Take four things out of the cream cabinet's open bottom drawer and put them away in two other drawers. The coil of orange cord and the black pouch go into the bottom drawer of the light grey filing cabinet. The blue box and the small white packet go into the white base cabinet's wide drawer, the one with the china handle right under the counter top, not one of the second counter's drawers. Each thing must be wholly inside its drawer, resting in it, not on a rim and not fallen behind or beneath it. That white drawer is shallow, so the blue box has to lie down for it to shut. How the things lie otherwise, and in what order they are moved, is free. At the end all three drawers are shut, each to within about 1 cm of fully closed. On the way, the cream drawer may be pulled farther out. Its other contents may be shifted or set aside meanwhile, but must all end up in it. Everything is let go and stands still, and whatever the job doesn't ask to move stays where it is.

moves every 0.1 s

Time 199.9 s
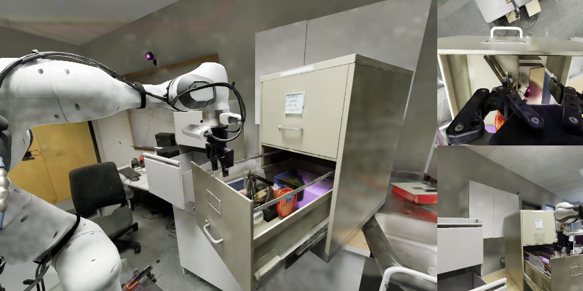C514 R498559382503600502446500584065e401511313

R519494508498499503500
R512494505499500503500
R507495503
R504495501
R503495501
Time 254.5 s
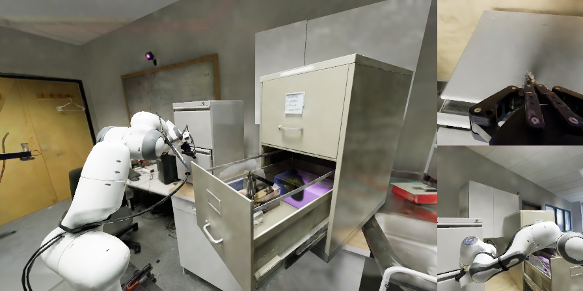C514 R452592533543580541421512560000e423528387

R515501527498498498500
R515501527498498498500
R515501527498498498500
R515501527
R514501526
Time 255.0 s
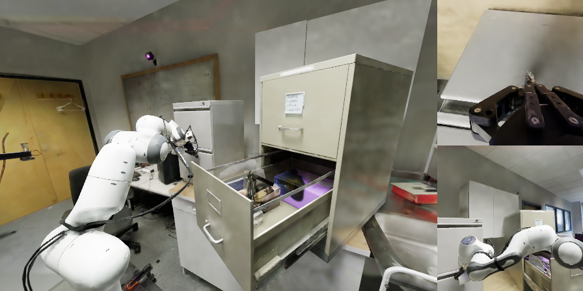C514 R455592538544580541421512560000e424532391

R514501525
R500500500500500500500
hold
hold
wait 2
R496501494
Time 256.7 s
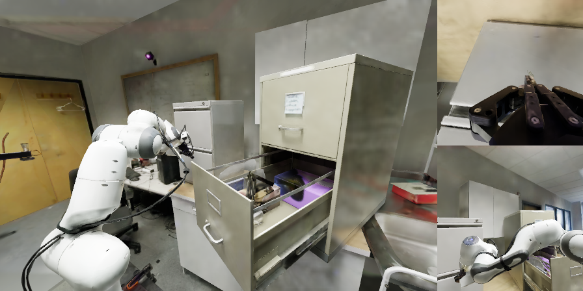C514 R448592530543580542420511559000e422525384

R500504496
R500501498
hold
hold
hold
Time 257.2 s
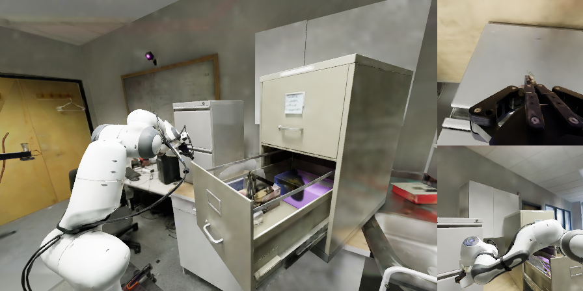C514 R448592529543580542420512560001e421525384

hold
hold
hold
hold
R499506495498498498540
R497512490497496496540
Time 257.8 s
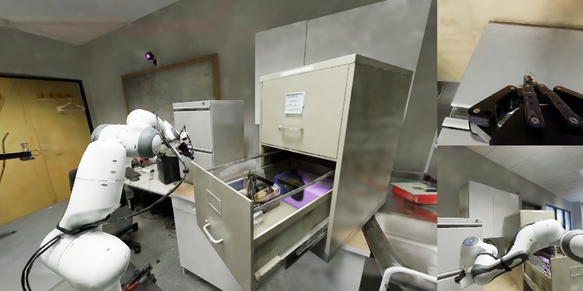C514 R448593529544580542420513559008e421525384

R493525478494491490540
R489535468491487486533
R484547456488481481525
R481555447486478478516
R480560441485476476508
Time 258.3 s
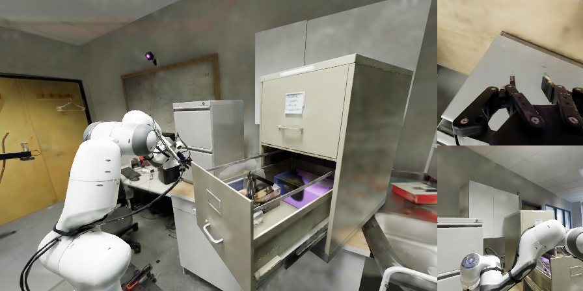C514 R445608518554574540417539540046e418522380

R479562437484475476500
R481563440483475476500
R483562444483475475500
R486564454483476475500
R490566461482478473500
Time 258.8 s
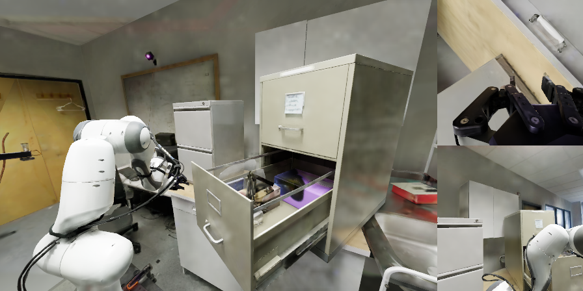C514 R439634497564563544429570502046e414521379

R496569474482480472500
R499575485482481471500
R501577496482483472500
R503577502483484473500
R507570510485487477500
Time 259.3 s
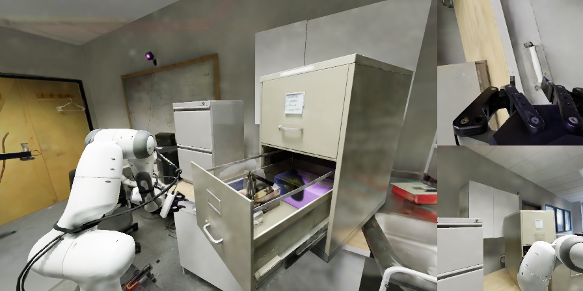C514 R440659487573549548460587472046e412530391

R511561517487488479500
R520549526490492485500
R527541532493495490500
R531532534496497494500
R531527535497498496500
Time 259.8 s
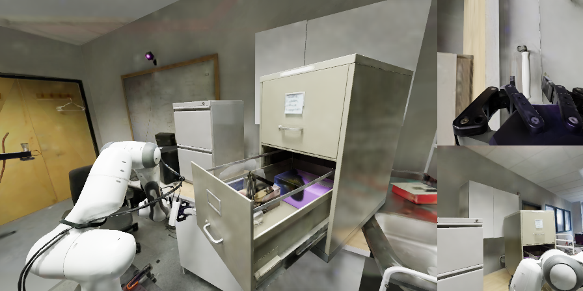C514 R448674492576541551477590462046e412543402

R527525531497499498500
R524525528497499500500
R518524525497499501500
R514522522497499501500
R508518517497499501500
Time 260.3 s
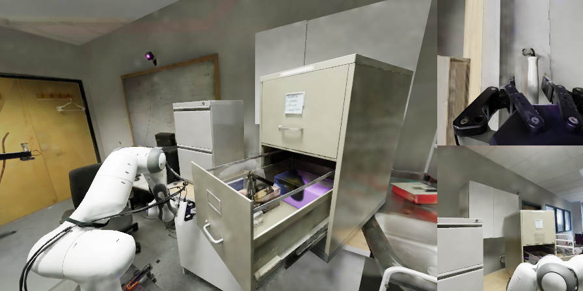C514 R457678499577539551479590462046e415550406

R503516513497499501500
R499513510497499502500
R498512509497499502500
R498511508497499502500
R499511508497499502500
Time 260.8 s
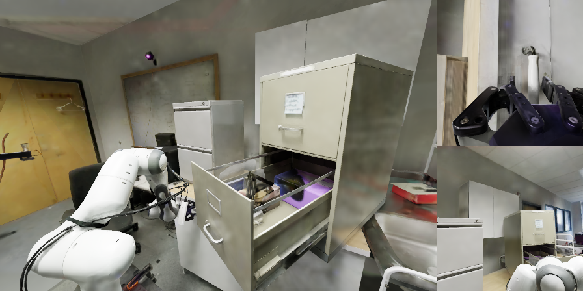C514 R457680500576540551479590462046e415552407

R499510506497499501500
R500508504
R499505502
R498502501
hold
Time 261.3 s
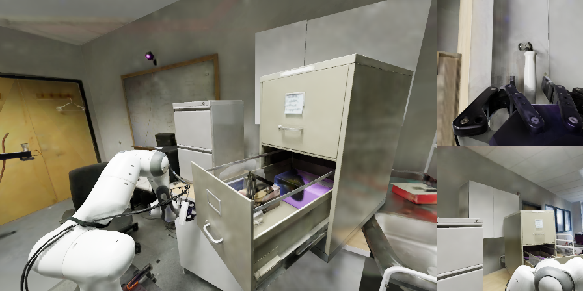C514 R458682502576541550478589459046e416554408

R499498499
R500498499
R500498498
R500498498
R500498498
R500498498
R500498498
R500498498
R500498498500501500460
R500498498500501500460
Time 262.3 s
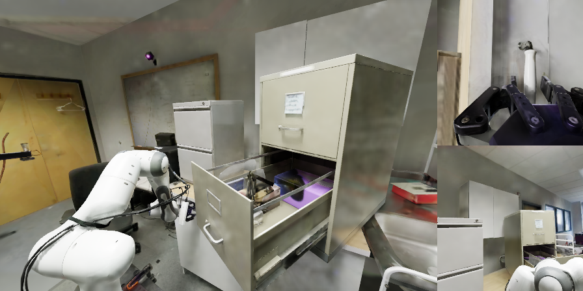C514 R457682502576542550478589459043e416554408

R500498498500501500460
R500498498500501500467
R500498498500501500476
R500498498500501500485
R501497499501500500488
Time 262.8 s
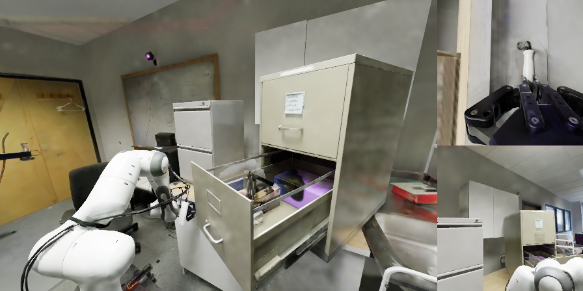C514 R457683502576542550478589459012e416554408

R501497499501500500488
R501497499501500500488
R501497499
R501497499
R501497499
R501497499
R497497493
R494496487
R489496478
R486496472
R480495461
R475495452
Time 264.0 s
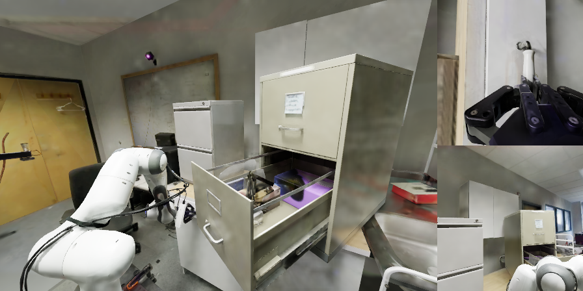C514 R453683495575543550477588459012e415550406

R470495444
R468495439
R466495437
R466495437
R466495437
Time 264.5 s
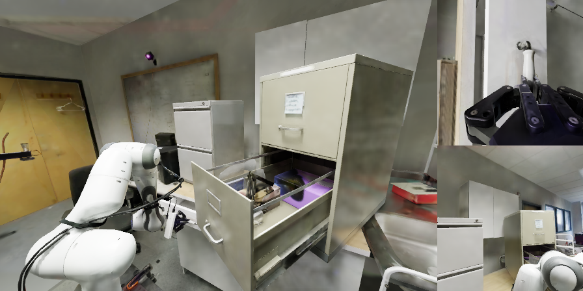C514 R442683475575543551477588459012e410543402

R467495437
R467494438
R468494439
R469494441
R470494443
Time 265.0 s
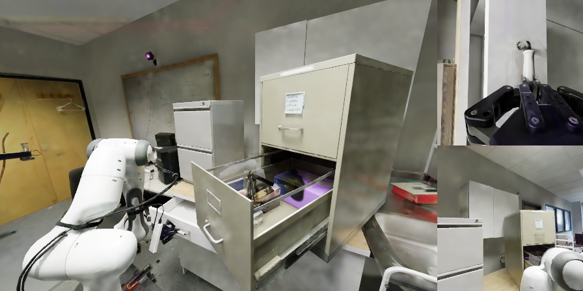C514 R430683454575543551477588459012e403539399

R474494450
R478494456
R484494467
R488494475
R494494485
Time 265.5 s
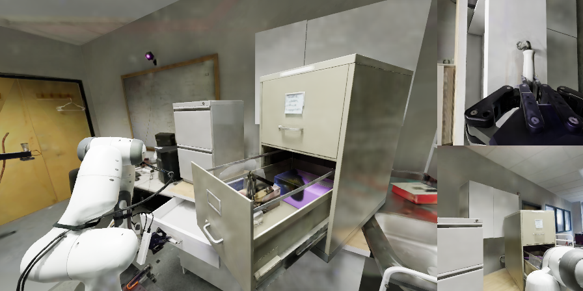C514 R423683440574543551477588459012e398537397

R498494492
R500494496
R501494498500502497490
R501494498500502497490
R502494499
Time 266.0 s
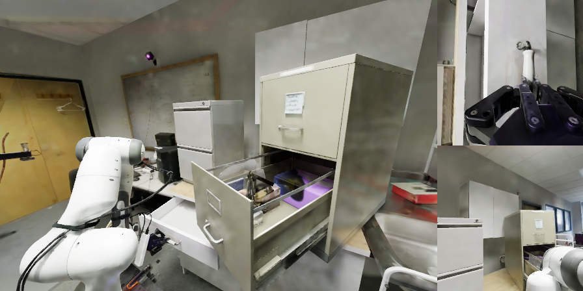C514 R422683439575543550477588459012e397537397

R503494501
R504494503
R504494503
R504494504
R504494504
R504494504
R504494504
R504494504
R504494504
R504494504
R504494504
R504494504
R504494504
R504494504501500498533
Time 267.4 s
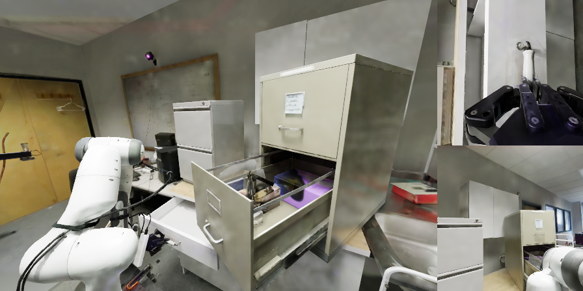C514 R422683438575543550477588459013e397537396

R504494503501500498533
R504494503501500498532
R502499502500499500523
R494499497499499501514
R486500492498499503506
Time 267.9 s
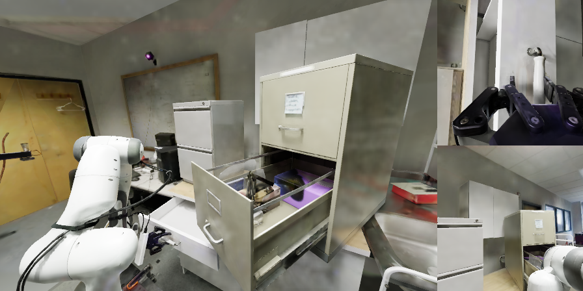C514 R424678438578538550481590461046e397535395

R472494489497500505514
R463485486496501506515
R500500500500500500512
R500500500500500500500
R506510503
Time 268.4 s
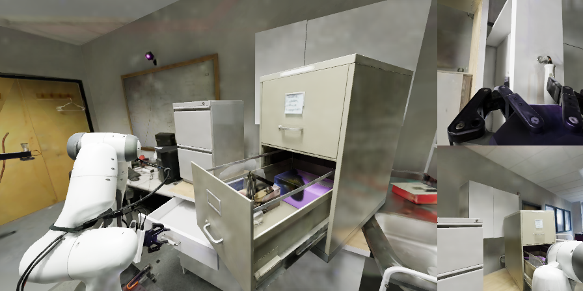C514 R426671435581533547484592463061e396532392

R499520501498499503500
R491523503498498505500
R488524504498498506500
R488524504498498506500
R487524504498498506500
R487516504498498506500
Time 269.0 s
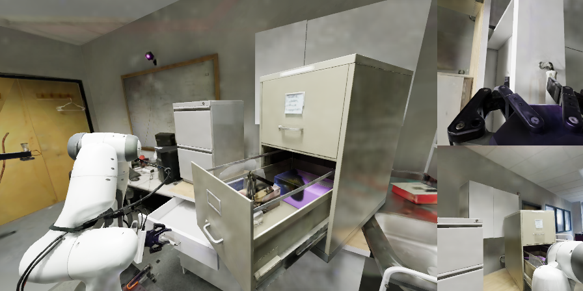C514 R427671435582533547485592463061e396532392

R488505504498498505500
R490481504499499504500
R490461503499499504500
R490445502497503506500
R491436499495507508500
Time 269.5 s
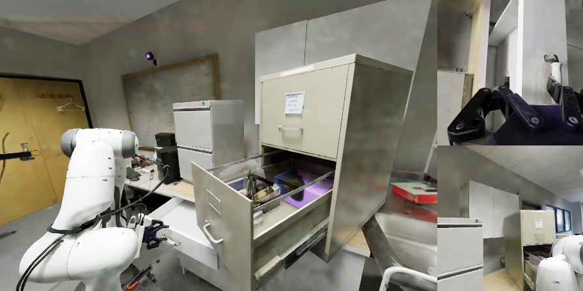C514 R423665437581537546481590461061e397526385

R491436499491513514500
R490440501488518518500
R489445503485521522500
R486449507484523524500
R485452509484524525500
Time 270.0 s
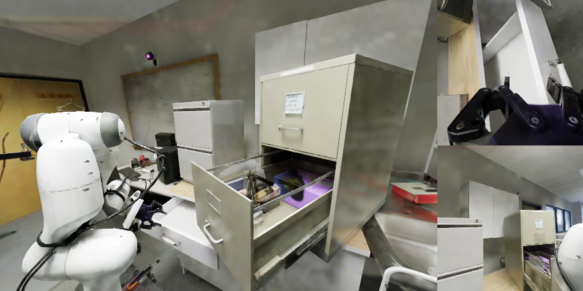C514 R420645436579559515452576456061e402512361

R484454511485524525500
R488453508486525526500
R495448504486526525500
R505439496489527525500
R512430490492527525500
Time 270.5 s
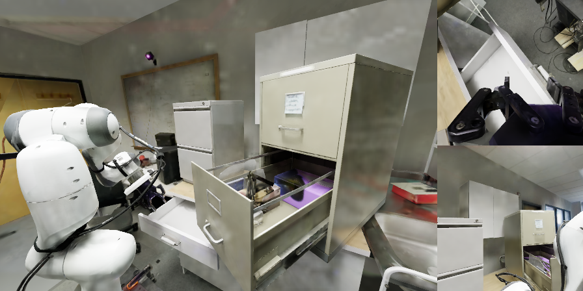C514 R418626437556581480418548468061e404509350

R522425481497525523500
R527422475501524521500
R532423468505521517500
R535424465507519515500
R536426462509517513500
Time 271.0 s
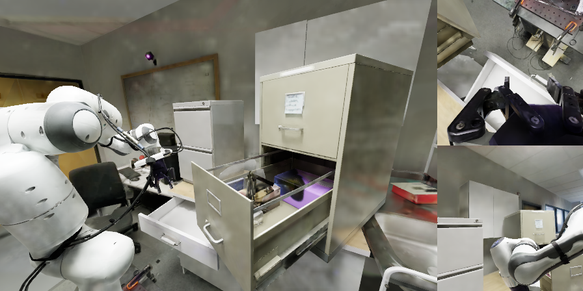C514 R431598428528591469404528496061e406508333

R536428462510517513500
R537429462510517512500
R537430463510517512500
R541431466511516511500
R544433468512515511500
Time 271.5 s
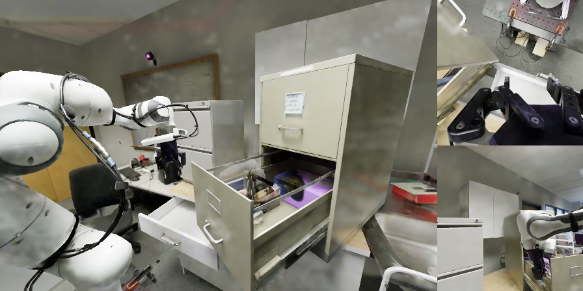C514 R448573413510597478403515520061e404510316

R551438472514513510500
R557442475515511509500
R566451480517507507500
R572458484518504505500
R596465483518502497500
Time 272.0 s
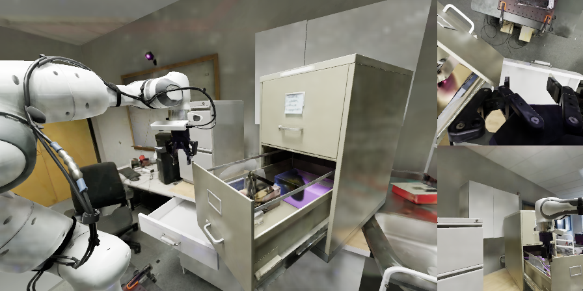C514 R459558407496600494405498530061e404512310

R500500500500500500500
R500500500500500500500
R492503498496500496500
R493503499497501497500
R497502497497502497500
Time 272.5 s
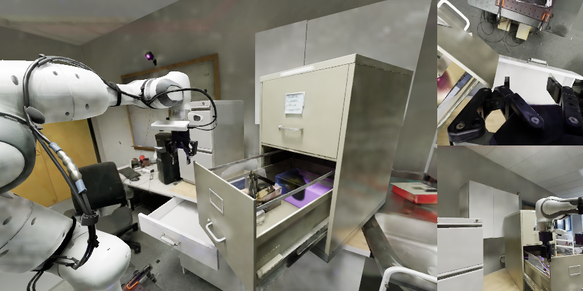C514 R458558408494600497404496528061e404512309

R500501496498503498500
R502500496498503498500
R502500496498503498500
R502500496498503498500
R501500497499502498500
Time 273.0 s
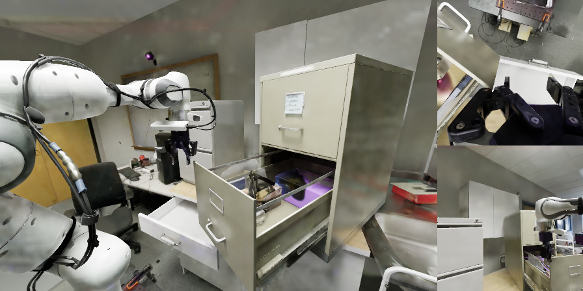C514 R458558408495600496404497529061e404512309

R500500498
hold
hold
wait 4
R500492501
R498484502
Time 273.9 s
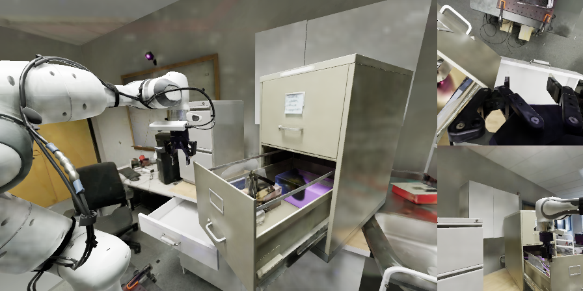C514 R458558407497600495405498530061e403512309

R496468503
R495454504
R499451505
R505453506502500500500
R518465504504500500500
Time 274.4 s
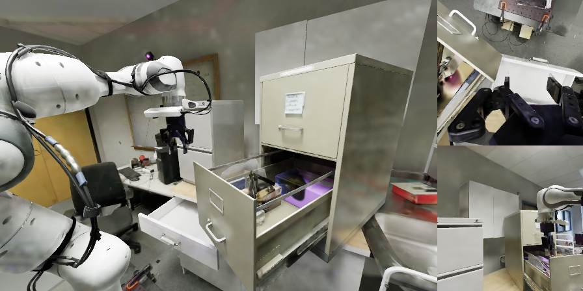C514 R457545406499600498405500530061e403512310

R530475502505500499500
R550484495509499498500
R567488490512498496500
R581490488516498494500
R586490485518497492500
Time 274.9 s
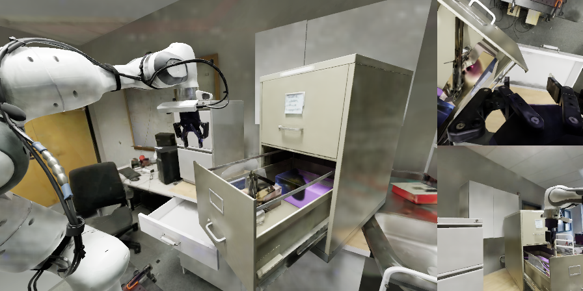C514 R477540402504599510405500533061e404512309

R585497485517497492500
R582504486516496492500
R574517489513496493500
R568527493510497495500
R560538497507497496500
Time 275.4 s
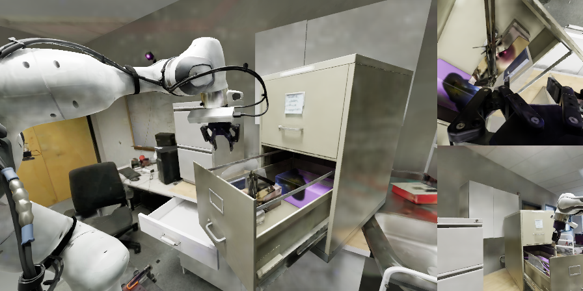C514 R505543395511596527405502533061e407513307

R556545501505497497500
R550548504503497498500
R546549505502497499500
R539543507502497500500
R534537508503497500500
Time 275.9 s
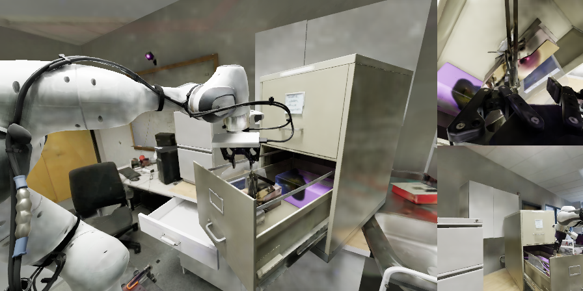C514 R521560392513595528405503532061e411511310

R527526509503497500500
R521518510503497500500
R514509510503497499500
R510503511504497499500
R507500510504498499500
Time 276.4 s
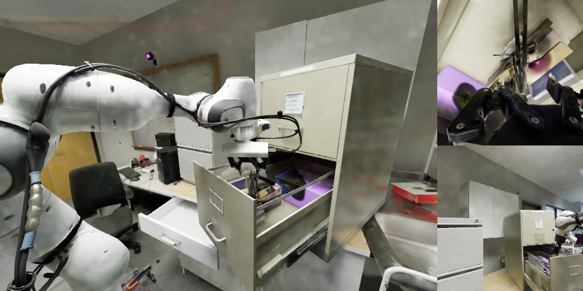C514 R526566392513595527405504532061e414511314

R506499510504498500500
R505500509504498500500
R505500509504498500500
R505500507503498499500
R504500505
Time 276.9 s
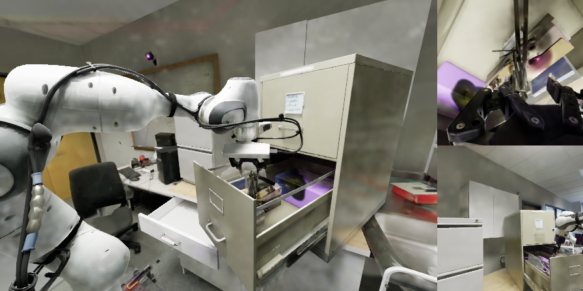C514 R527566394513594530405503531061e415511314

R502500503
R501500502
hold
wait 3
R501505502
R502512505500500501500
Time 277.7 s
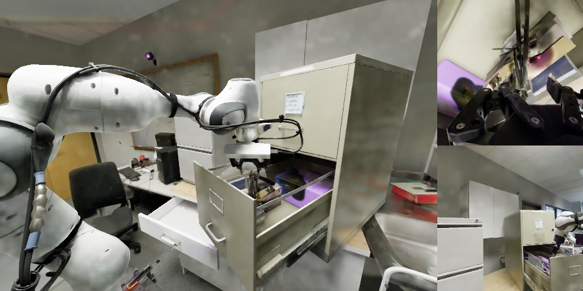C514 R527567395513594531405503530061e415510315

R504526511
R506538516500499502500
R506543517
R505543516500499502500
R504537513
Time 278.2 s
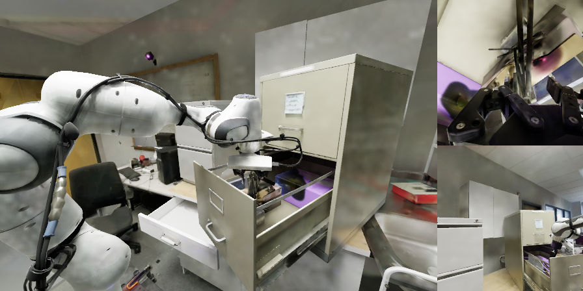C514 R530579400511594532404501529061e419510320

R503532511
R502528509
R501526508
R500523507
R499519506
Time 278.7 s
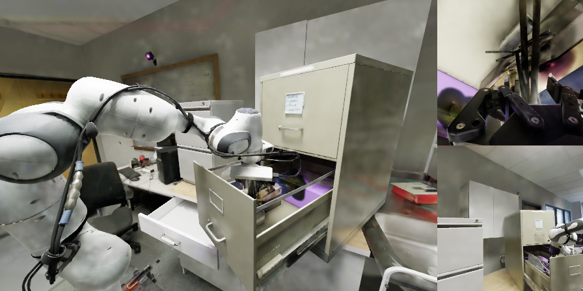C514 R531588404510594531404501529061e421509325

R498513504
R498508502
R497504501
R497502500
R497502500
R497502500
R497502500
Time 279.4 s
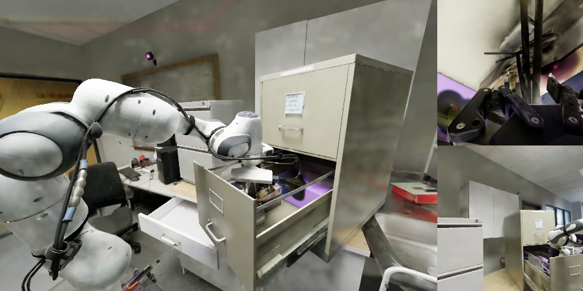C514 R531591404510594531404501529061e422509326

R497501500
R497500501
R498499501
R498499500
R498498500
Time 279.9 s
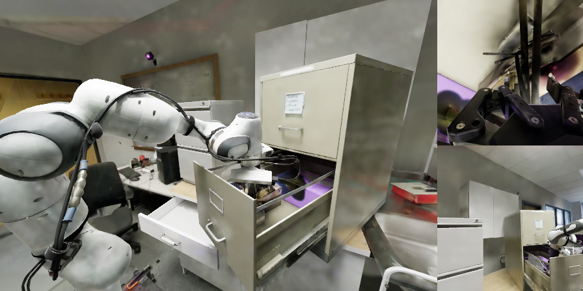C514 R531591405510594531404501529061e422509326

R499499499
hold
hold
hold
R500500500500500500460
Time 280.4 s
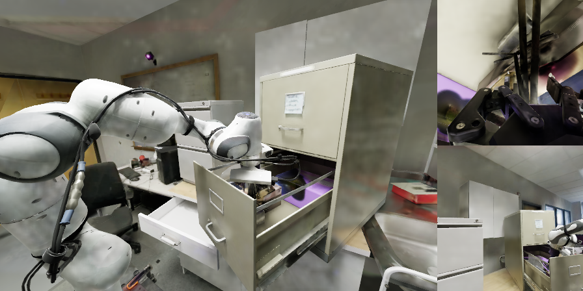C514 R530591405510594532404500529059e421509325

R500500500500500500460
R501500500500500500460
R501500500500500500460
R501500500500500500461
R500501500500499500470
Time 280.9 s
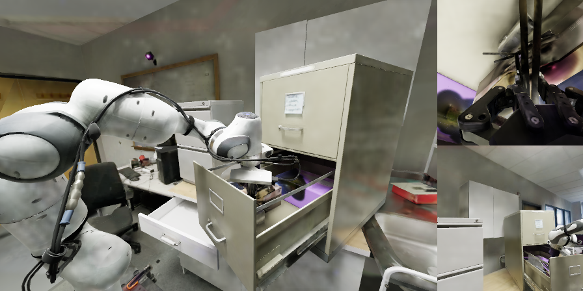C514 R531591404510594532404500529031e421509325

R500501500500499500470
R500501500500500500470
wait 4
R501493502
R503486503
R507478505499499499490
R512469508
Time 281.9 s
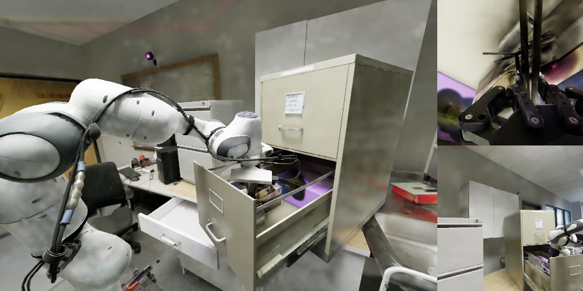C514 R531590405510594533404501528031e422509326

R521469513498496496490
R529473516497493494490
R538482520496490491490
R545489523495489489490
R549493525494488488490
